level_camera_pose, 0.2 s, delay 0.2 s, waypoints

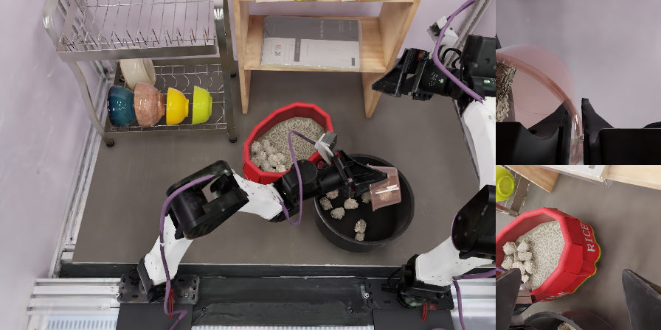R 297 675 573, -59 43 68, 78 53 34, 85. L 269 751 375, 95 -13 29, -14 -99 3, 6. Camera 950, -4 88 48, 100 4 0
R574669393441543568578553534085 L567688344595487529486401503006

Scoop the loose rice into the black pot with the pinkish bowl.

R574669393441543568578552534085 L567683343594480527478402503000
